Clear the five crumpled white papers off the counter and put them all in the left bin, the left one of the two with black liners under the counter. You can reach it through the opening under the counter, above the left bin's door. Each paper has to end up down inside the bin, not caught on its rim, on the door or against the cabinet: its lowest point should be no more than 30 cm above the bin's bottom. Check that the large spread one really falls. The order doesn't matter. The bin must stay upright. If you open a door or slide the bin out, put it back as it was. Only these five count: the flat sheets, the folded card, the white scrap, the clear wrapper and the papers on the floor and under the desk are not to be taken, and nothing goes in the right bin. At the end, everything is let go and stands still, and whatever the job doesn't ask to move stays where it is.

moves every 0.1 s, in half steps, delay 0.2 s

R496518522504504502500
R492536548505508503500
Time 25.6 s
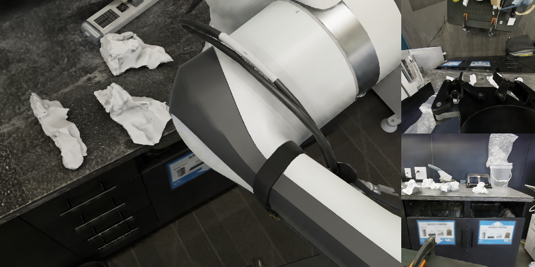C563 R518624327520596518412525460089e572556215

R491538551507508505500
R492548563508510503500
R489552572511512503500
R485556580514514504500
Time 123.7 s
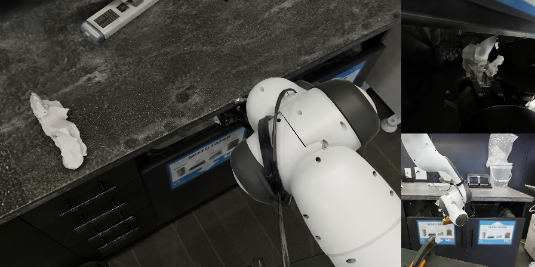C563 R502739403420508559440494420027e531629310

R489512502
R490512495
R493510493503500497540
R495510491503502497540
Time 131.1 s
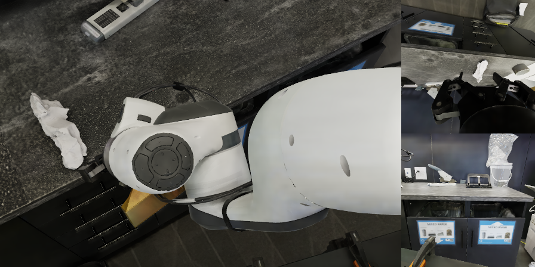C563 R449680330462583542422496438088e546559259

R420554566520514504500
R418554568520514504500e395566521
R435542566517514504500e418554519
R442538565515512505500
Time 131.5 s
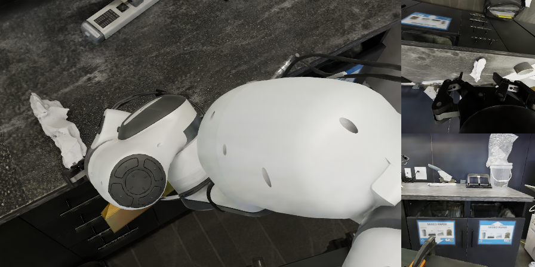C563 R439685331461579547421497439088e535564261

R450534561515512505500
R451530560515512505500
R454528557515512505500
R459526553514512504500
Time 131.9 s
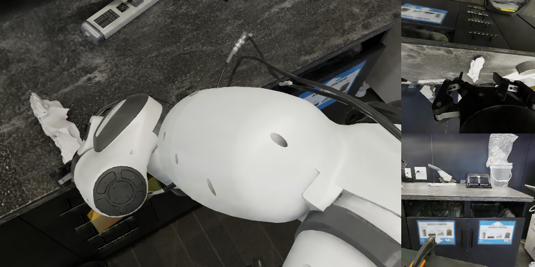C563 R431690333460577550421498439088e527569262

R465522550512512505500
R470520551512512505500
R472518549512510505500
R473518548512510505500
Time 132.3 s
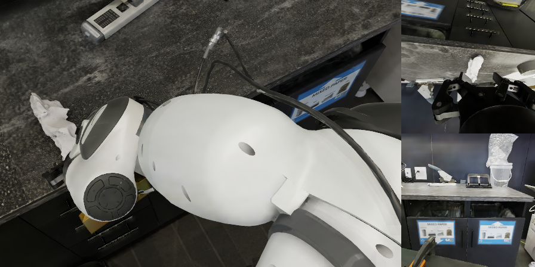C563 R427693334459575552420498439088e522573263

R473518548512510505500
R479514548511512503500
R485512546510512502500
R489510545508512503500
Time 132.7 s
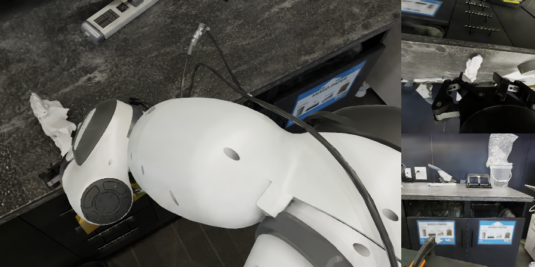C563 R424694335458574553421499439088e520575263

R490508543508512503500
R492508542508512503500
R492508542508512503500
R492508534507508502500
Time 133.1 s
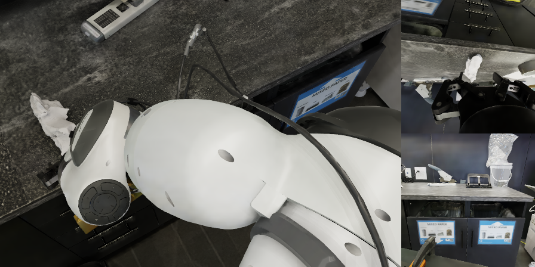C563 R423695336458573554420499440088e519576263

R494508524504504502500
R496504514
R500500508
R503498503
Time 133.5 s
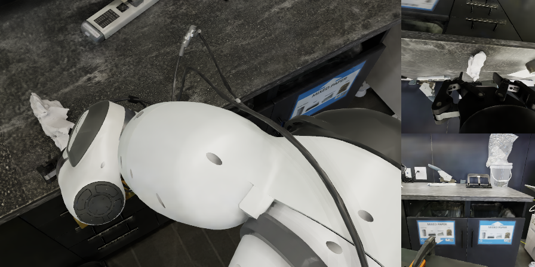C563 R422696340460571558418500443088e518577264

R503496500
R503496497
R503498495
R503498495
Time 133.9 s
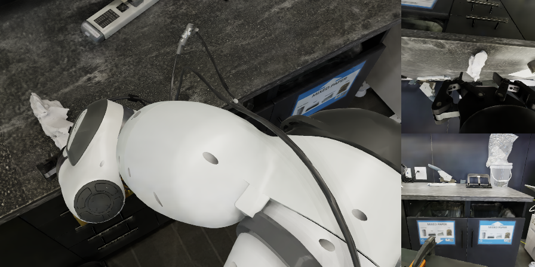C563 R422696341460570559418500443088e517578264

R503498495
R502498496
R503496497
R503496497
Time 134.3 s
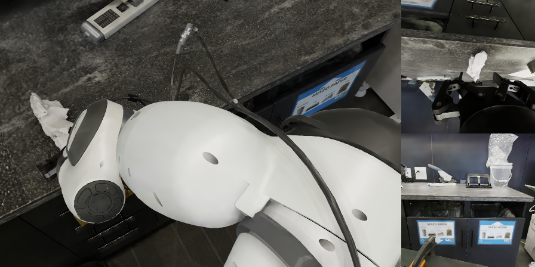C563 R422696341460570558418500443088e517578264

R503496497
R503496497
R504498496
R504500496
R504500496
R504502496
R503502497
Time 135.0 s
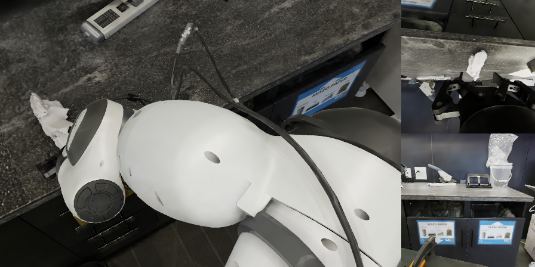C563 R422696341459570558418500443088e517578264

hold
hold
hold
hold
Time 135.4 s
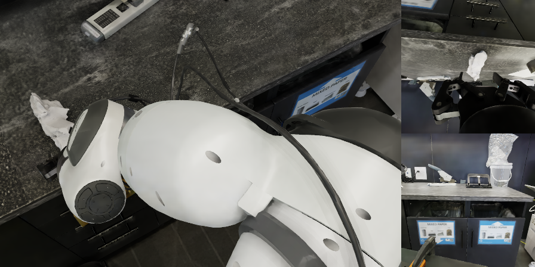C563 R422696341460571558418500443088e517578265

R495526510500502500500
R489554521
R484572527500504500500
R477584534500506500500
R466588541503506500500
R464574535
R464560532
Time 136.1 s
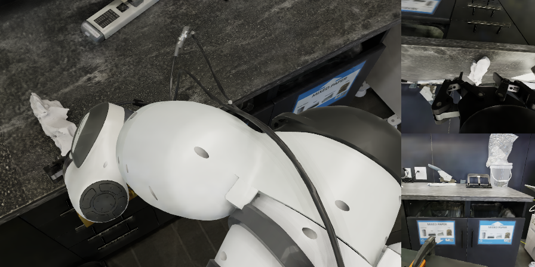C563 R424703342461572557417500444088e515581267

R470540527
R473524524
R478514520505502503460
R481510517504502502460
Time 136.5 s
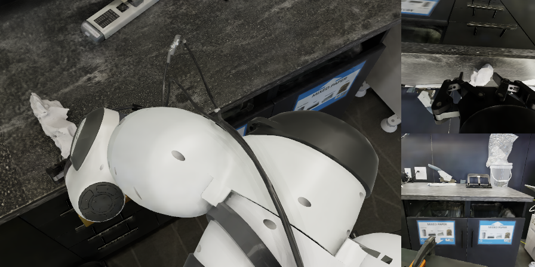C563 R422711344462573558416500445088e511587269

R482510516504502502460
R484512515504502502460
R487512512504502502460
R490510509503502500460
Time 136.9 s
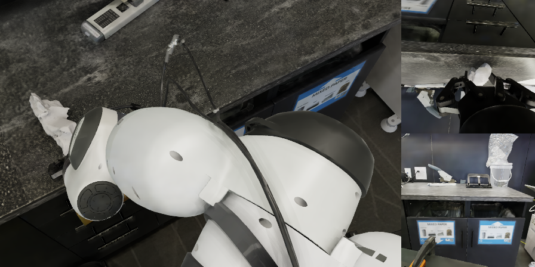C563 R421711345462572558416500445060e511588270

R494512505501500499460
R499510501500500500460
R501510499500500500460
R503510497499500499460
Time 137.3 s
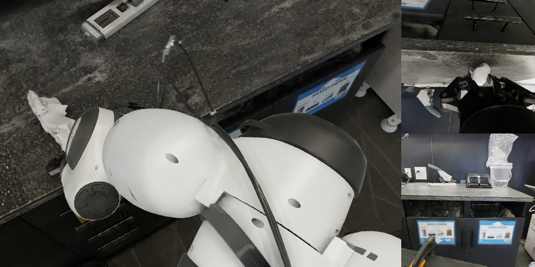C563 R419711347461571559416500446046e510589270

R503510497
R503510497
R503510497
R503510497
R504486496
R504462496
R511420488
R518380478e562414474
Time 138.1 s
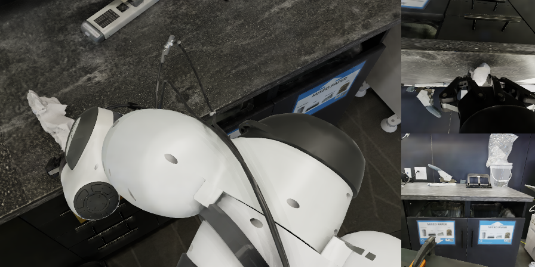C563 R418711347461571559416499446046e510589270

R534346459e589384461
R541374456
R556370442
R554412449500498494490
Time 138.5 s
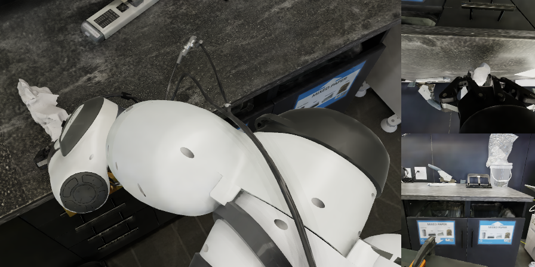C563 R416698347461570560416498447046e514584268

R548444457499500493490
R540470467500500494490
R533484474499500493490
R530488479500500494490
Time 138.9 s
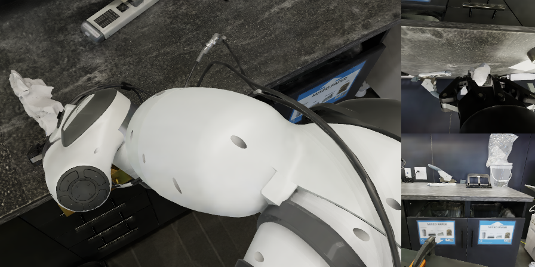C563 R419686343460570559416498446046e521575265

R524484482
R522484483
R518486487
R513494494
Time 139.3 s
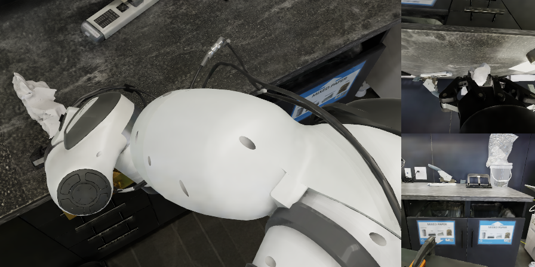C563 R421686342461571559416499446046e523573264

R507500499
R503504503
R498504504
R496504504
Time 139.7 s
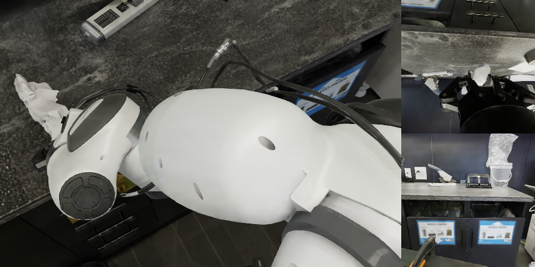C563 R423684340462571559416500446046e525571263

R494502502
R494502502
R494502502
R494502502
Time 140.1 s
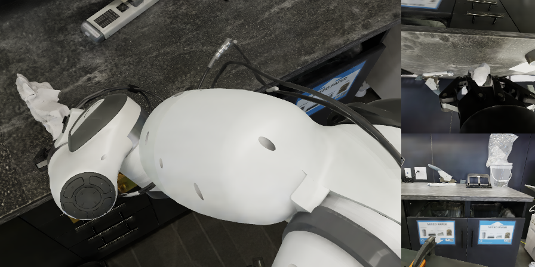C563 R424684340462571560416500446046e525571263

R494502502
R494504502
R494504502
R494502502
R494502502
R494502502
R496502501
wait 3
